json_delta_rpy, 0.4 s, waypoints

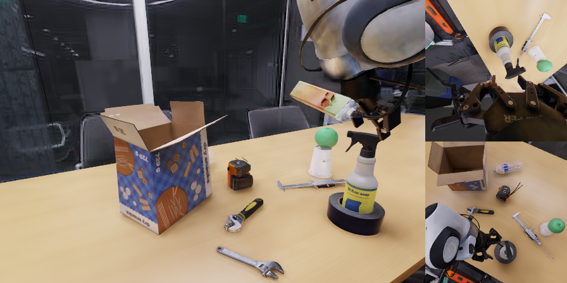R 371 -70 269, 3 -62 -79, 98 -15 16, 65. Camera 65 438 400, 88 -37 -30, -39 -92 -2

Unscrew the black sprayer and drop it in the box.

{"arm": {"position": {"x": 11.7, "y": -18.6, "z": 16.7}, "rotation": {"roll": 17.4, "pitch": -1.7, "yaw": -16.7}, "grip": 0.71}}
